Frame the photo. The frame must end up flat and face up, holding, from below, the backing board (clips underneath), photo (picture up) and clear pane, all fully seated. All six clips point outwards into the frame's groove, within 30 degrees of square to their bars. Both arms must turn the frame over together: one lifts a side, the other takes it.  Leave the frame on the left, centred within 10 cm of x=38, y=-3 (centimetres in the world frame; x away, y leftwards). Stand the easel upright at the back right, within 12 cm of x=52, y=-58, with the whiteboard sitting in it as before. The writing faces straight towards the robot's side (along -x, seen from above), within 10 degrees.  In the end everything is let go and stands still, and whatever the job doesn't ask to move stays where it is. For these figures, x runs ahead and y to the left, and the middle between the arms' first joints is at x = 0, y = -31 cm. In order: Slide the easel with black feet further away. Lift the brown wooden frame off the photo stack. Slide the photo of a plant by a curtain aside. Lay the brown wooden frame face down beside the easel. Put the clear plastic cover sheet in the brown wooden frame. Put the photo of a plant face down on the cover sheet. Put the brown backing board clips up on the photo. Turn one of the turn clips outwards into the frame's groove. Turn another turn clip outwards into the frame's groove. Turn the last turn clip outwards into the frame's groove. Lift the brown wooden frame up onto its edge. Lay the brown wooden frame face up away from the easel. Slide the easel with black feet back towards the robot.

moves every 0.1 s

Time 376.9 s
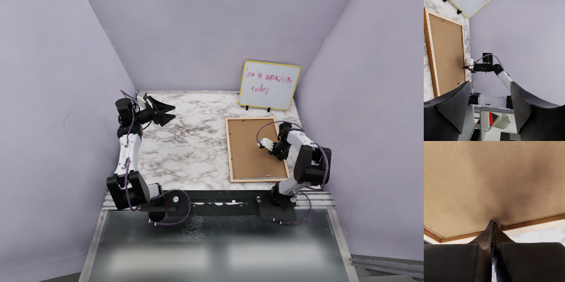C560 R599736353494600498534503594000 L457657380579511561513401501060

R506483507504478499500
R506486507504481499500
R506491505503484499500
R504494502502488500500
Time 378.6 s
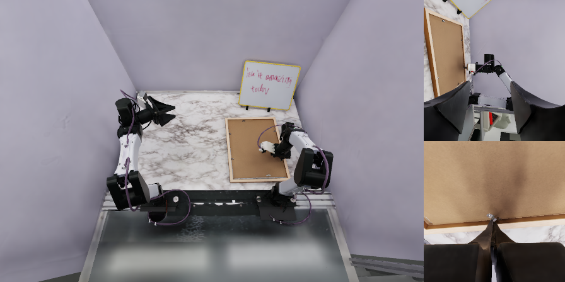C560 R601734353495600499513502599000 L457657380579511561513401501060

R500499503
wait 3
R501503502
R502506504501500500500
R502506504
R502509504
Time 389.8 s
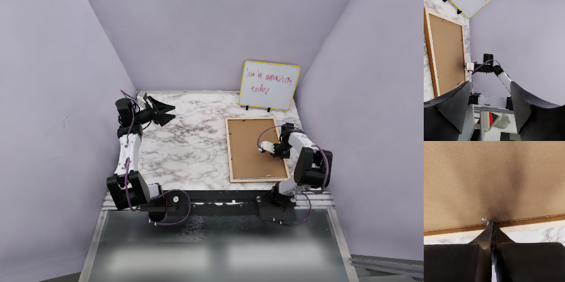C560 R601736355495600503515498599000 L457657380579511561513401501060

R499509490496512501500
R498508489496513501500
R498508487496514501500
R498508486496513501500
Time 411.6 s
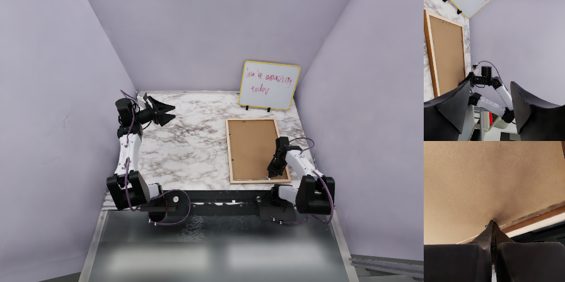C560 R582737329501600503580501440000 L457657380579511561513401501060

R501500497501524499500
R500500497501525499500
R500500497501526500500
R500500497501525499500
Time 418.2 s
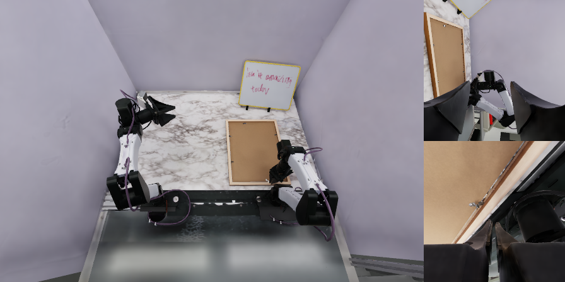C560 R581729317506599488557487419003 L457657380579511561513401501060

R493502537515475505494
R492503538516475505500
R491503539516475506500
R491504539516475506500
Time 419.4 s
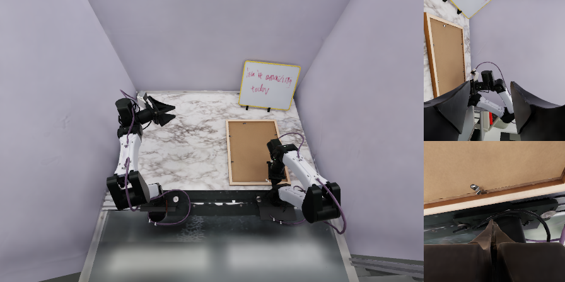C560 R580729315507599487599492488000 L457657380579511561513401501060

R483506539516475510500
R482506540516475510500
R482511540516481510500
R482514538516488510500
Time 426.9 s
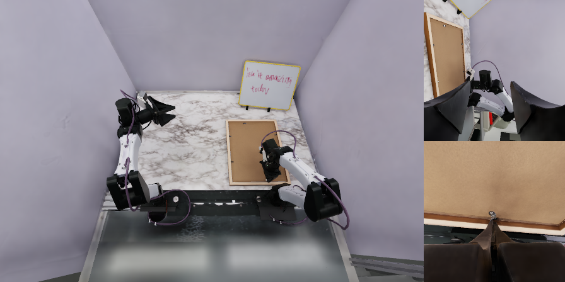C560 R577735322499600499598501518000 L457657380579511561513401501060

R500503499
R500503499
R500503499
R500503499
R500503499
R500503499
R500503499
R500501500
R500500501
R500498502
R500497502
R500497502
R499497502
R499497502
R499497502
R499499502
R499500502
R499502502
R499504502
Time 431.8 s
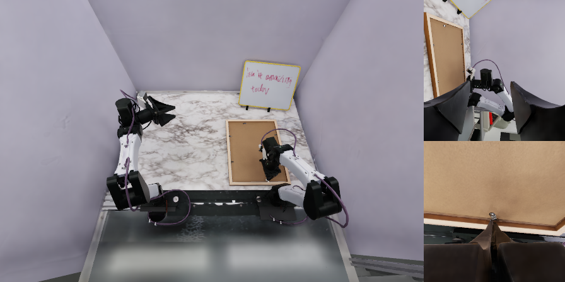C560 R576734324499600500598501518000 L457657380579511561513401501060

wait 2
R501501499
R501503499
R500504499
R500506499
R500507498
R501508498
R501508498
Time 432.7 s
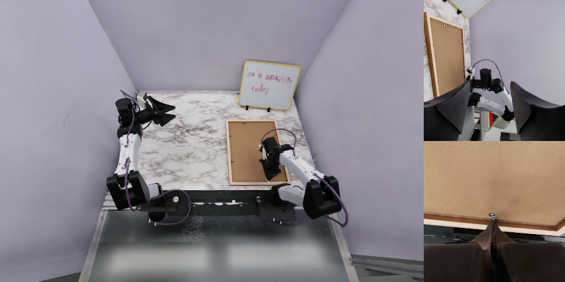C560 R576734325499600499598501518000 L457657380579511561513401501060

R501507497
R501507496
R501507496
R501507496
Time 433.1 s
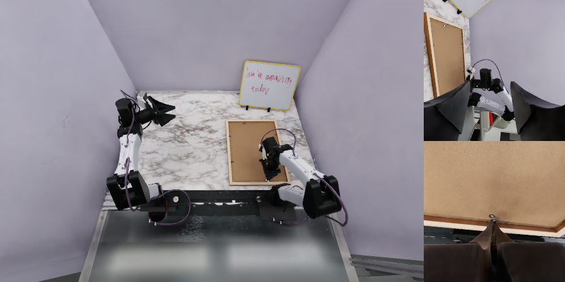C560 R576734325499600500598501518000 L457657380579511561513401501060

R501506496
R501504497
hold
hold
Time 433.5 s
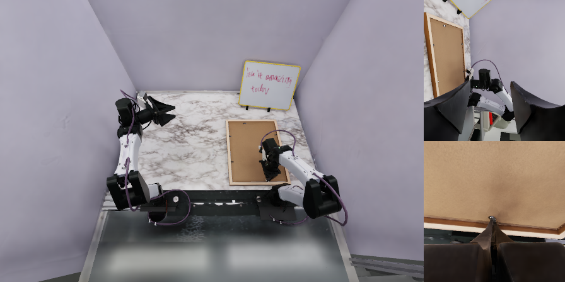C560 R577736324499600499598501518000 L457657380579511561513401501060

hold
hold
hold
hold
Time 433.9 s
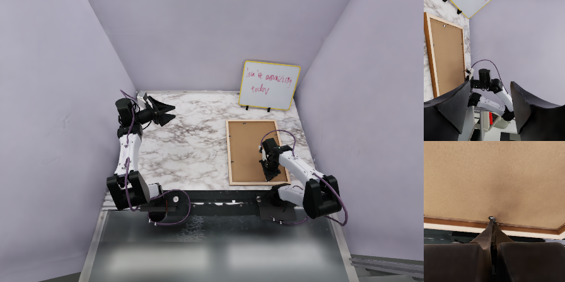C560 R577736324499600499598501518000 L457657380579511561513401501060

R500501499
R500502499
R500503498
R500504498
R500505498
R500506497
R500505497
R500505497
R500505497
R500505497
R500505497
R500505497
R500505497
R500505497
R500505497
R500505497
R500505497
R500505497
R500505497
R501505497500506499500
R501505497500512499500
R501505497500518499500
R501505496500522500500
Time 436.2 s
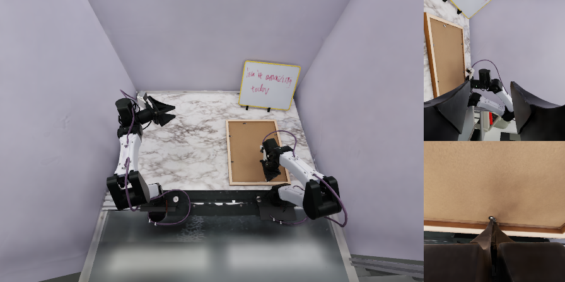C560 R577736324499600500600501510000 L457657380579511561513401501060

R501505496499524500500
R501505496499525499500
R501505496499525499500
R501505496499525499500
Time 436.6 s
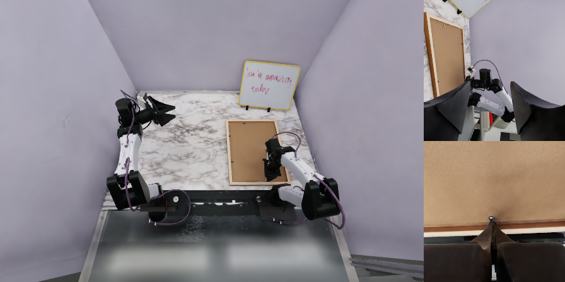C560 R577736324499600501599501489000 L457657380579511561513401501060

R500505495499525499500
R500505495499525499500
R500505495499519499500
R500505496498513499500
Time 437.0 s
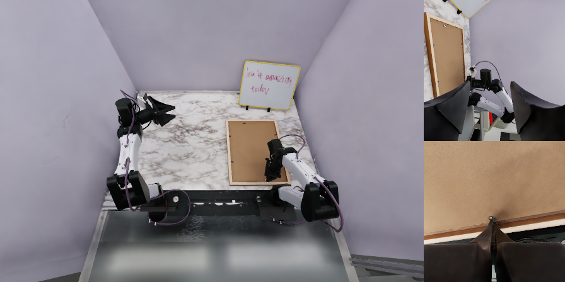C560 R577736324499600501595501470000 L457657380579511561513401501060

R500505496498508500500
R500505496498505500500
R500505496498504500500
R499505496498504500500
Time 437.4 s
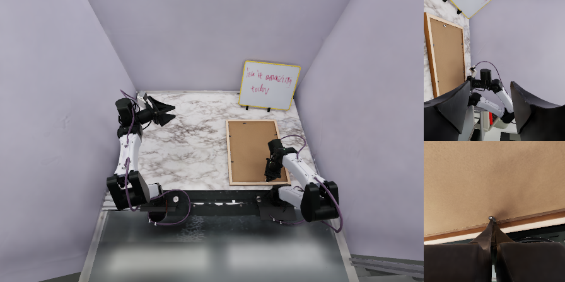C560 R577736324499600501595501468000 L457657380579511561513401501060

R499505496498503499500
R499505496498503499500
R500505496498503500500
R500505496498503500500
R500505496498503500500
R500505496498503500500
R499505496498503500500
R499505496498503500500
R499505496498503500500
R500499494497502499500
R501492492496502499500
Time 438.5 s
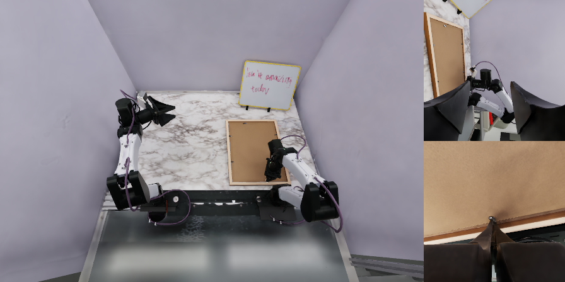C560 R577736324500600501594501467000 L457657380579511561513401501060

R500485494496503499500
R500477499497503499500
R497466520501503500500
R494459538505503500500
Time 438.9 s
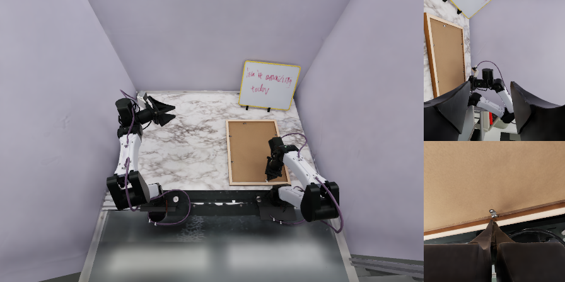C560 R577731326500600500594501467000 L457657380579511561513401501060

R491468548505502500500
R489481548503502499500
R490492538
R488494540502501499500
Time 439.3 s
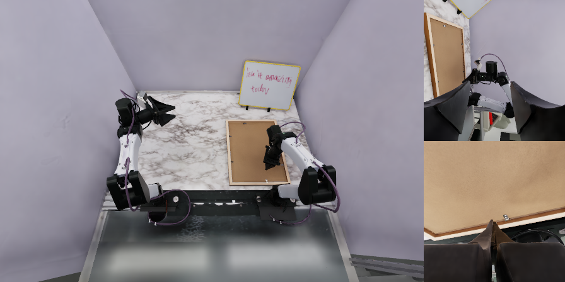C560 R575726338500600500594500466000 L457657380579511561513401501060

R487493547506501499500
R488491547507501499500
R487492549507501499500
R487493549507501499500
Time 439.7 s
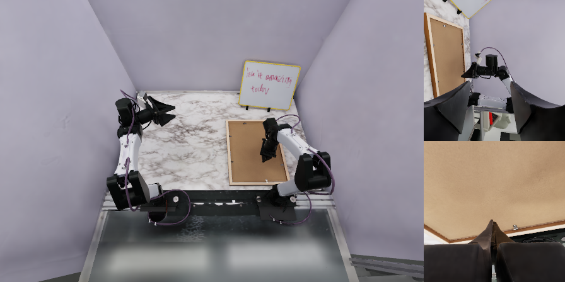C560 R572726349500600502594501466000 L457657380579511561513401501060

R487493546506501499500
R486494548506501499500
R486493550506501499500
R487493546506501499500
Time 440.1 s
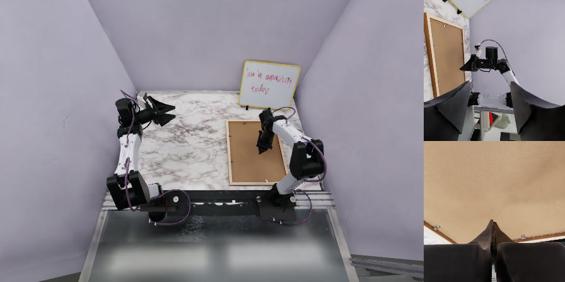C560 R569726362500600504594501467000 L457657380579511561513401501060

R486493547506501499500
R486493547506501498500
R487493544505501498500
R486493544505501498500
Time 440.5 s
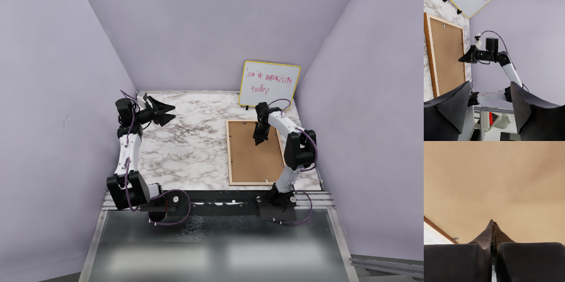C560 R566726375500600508594502467000 L457657380579511561513401501060

R487493543504501498500
R487493538503501498500
R486493540503500498500
R486494539
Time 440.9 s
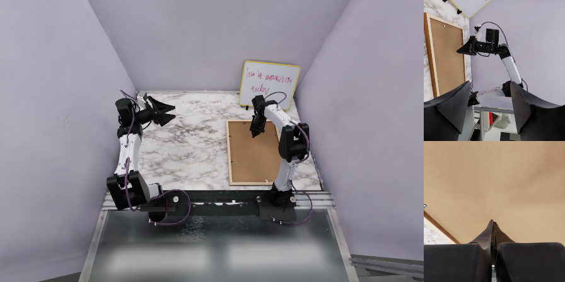C560 R563725388501599512595503468000 L457657380579511561513401501060

R487493535
R487494537502501498500
R487494536501500498500
R488494528
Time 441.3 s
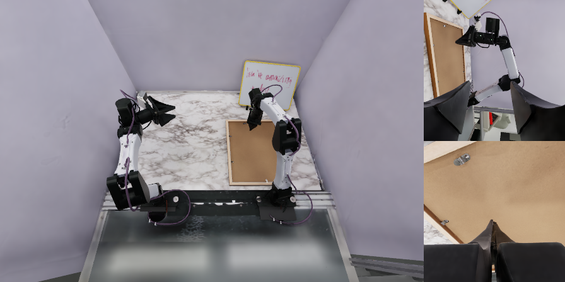C560 R560725402501599514595504468000 L457657380579511561513401501060

R488498527
R490502523
R490504527
R491507526
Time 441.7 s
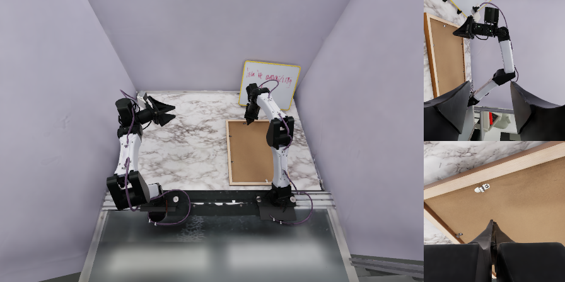C560 R557727412501599515595504468000 L457657380579511561513401501060

R493506516
R494504510
R495502508
R495501508
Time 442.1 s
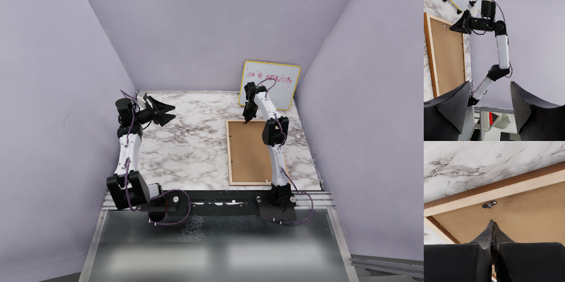C560 R556730417501599514595504468000 L457657380579511561513401501060

R495502506500501499500
R496502505
R496501505
R496502505
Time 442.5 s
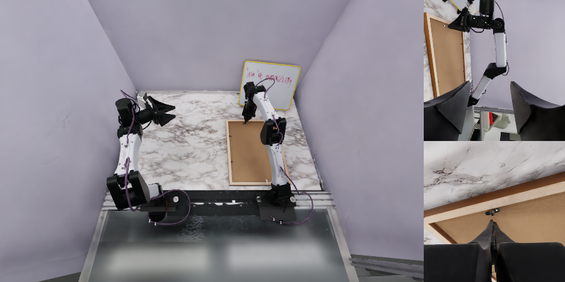C560 R556732419501599514595504468000 L457657380579511561513401501060

R497504502
R497503498
R497502498
R497500500
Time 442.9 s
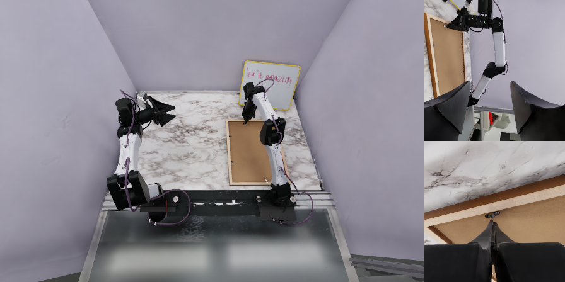C560 R556733419501599512595503468000 L457657380579511561513401501060

R497498501
R497498502
R497498502
R497498502
R497498502
R497498502
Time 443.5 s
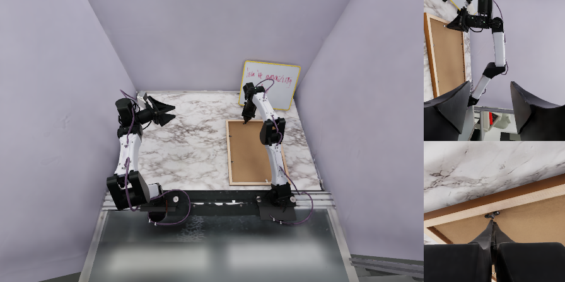C560 R556733419502599512595502467000 L457657380579511561513401501060

R497498502
R498498502
R499498502
R500498502
R500498502
R500498502
R500498501
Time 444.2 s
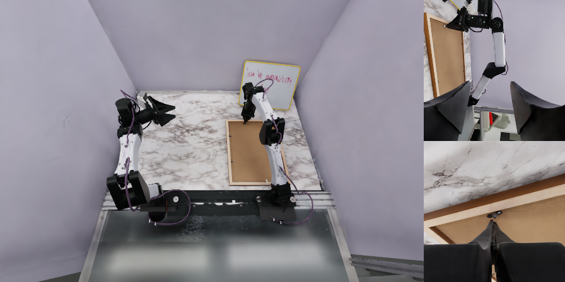C560 R555733419502599513594503467000 L457657380579511561513401501060

hold
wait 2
R501501500499498500500
R502502502498497501500
R503504502498497501500
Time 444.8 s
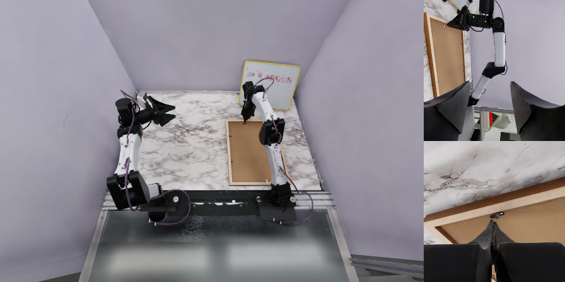C560 R554731422501599517595504468000 L457657380579511561513401501060

R504509498496497500500
R505514490493497500500
R504514490494498500500
R503513492495498500500
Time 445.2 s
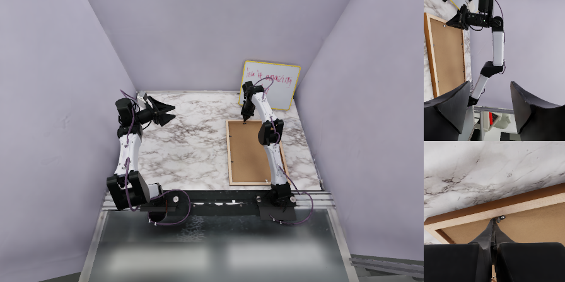C560 R555734421502599515595503469000 L457657380579511561513401501060

R503514493495498500500
R502507497
R502507499
R502507498
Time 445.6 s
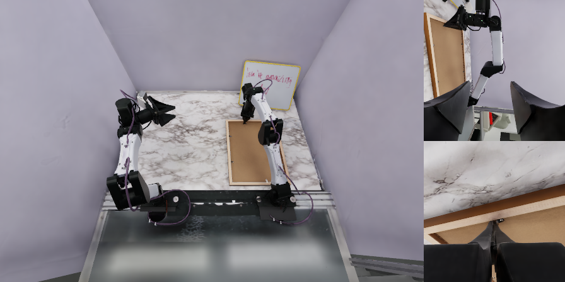C560 R555736420502599513595502469000 L457657380579511561513401501060

R502506498
R503506498
R503505498
R503505499
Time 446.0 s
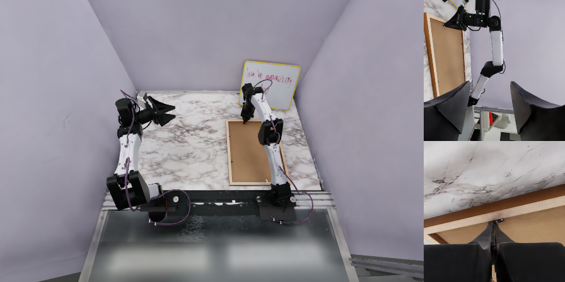C560 R555736420502599513595502469000 L457657380579511561513401501060

R502505498
R501505498
R500505498
R500505498
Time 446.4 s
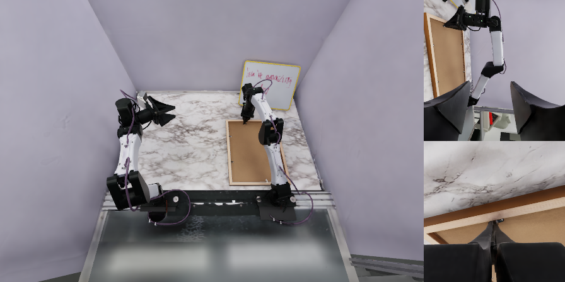C560 R555736420502599513596502470000 L457657380579511561513401501060

R500505498
R500504498
R500505498
R500504498
R500504498
R500504498
R500504498
R500504498
R500500498
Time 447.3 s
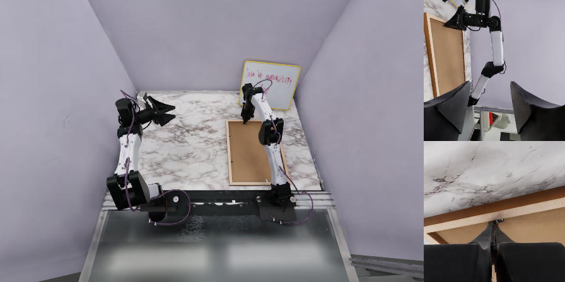C560 R555736420501599513596503471000 L457657380579511561513401501060

R500497497
R500493497
R500489497
R501489497
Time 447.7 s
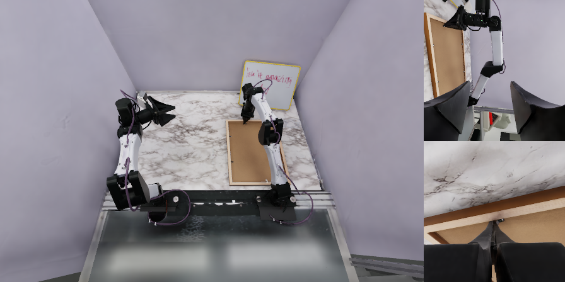C560 R555736420501599513596503471000 L457657380579511561513401501060

R501490496
R503490496500506500500
R505490497501511499500
R507491496501517499500
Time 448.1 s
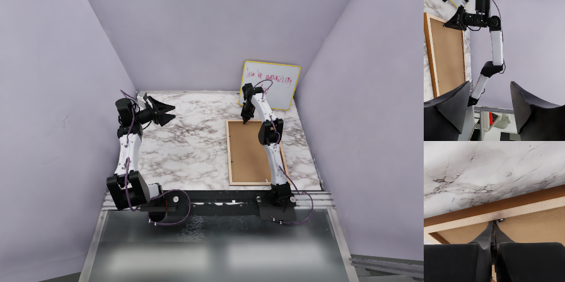C560 R555736420501599512594503467000 L457657380579511561513401501060

R509491497501520498500
R508492498501516498500
R508494499501511497500
R507495498501507496500
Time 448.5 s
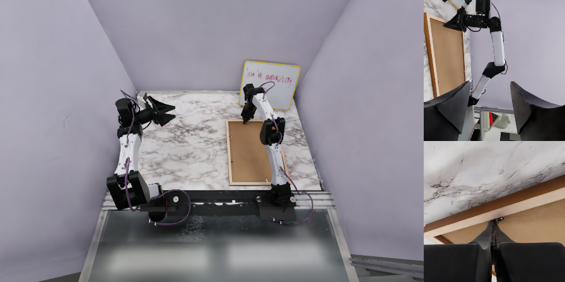C560 R555736420501599512590505457000 L457657380579511561513401501060

R507496498500505496500
R507496498500504496500
R507496498500504496500
R507496498500503496500
R507496498500503496500
R507496498500503496500
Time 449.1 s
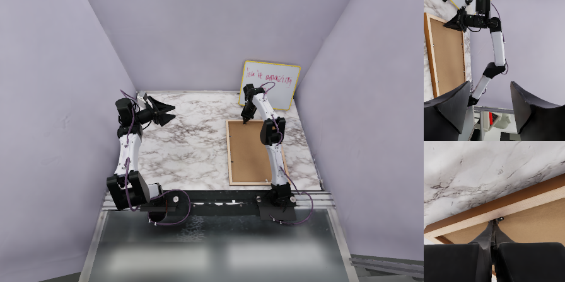C560 R555736420501599513589505455000 L457657380579511561513401501060

R507496498500503496500
R507496498500503496500
R507496498500502496500
R506496498500501497500
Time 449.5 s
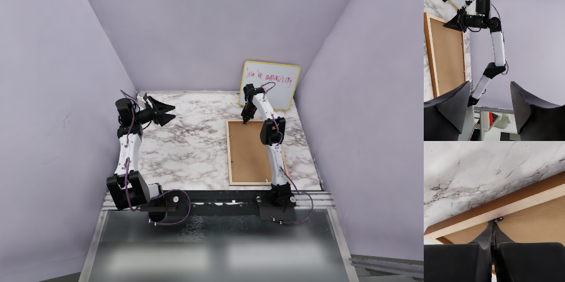C560 R555736420502599513588504453000 L457657380579511561513401501060

R506497498500500497500
R505497499
R503497500
R501497501
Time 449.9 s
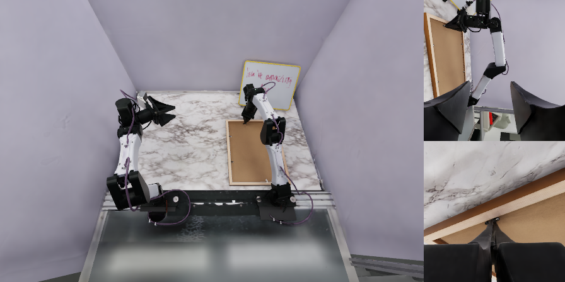C560 R557736419505599513588502452000 L457657380579511561513401501060

R500497501
R500497501
R499497501
R499497501
R499497501
R499497501
R499497501
R499497501
